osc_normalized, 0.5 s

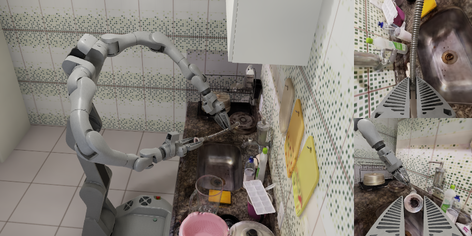R 559 -68 268, 69 70 -18, 72 -68 14, 47. L 729 157 208, 57 -34 -75, -74 18 -64, 14. Camera 614 -1548 1431, -9 82 -56, 99 11 0

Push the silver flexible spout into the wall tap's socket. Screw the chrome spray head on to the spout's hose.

[0.000, 0.000, 0.000, 0.002, 0.003, -0.003, -0.17, 0.000, 0.000, 0.000, 0.000, 0.000, 0.000, 1.00]
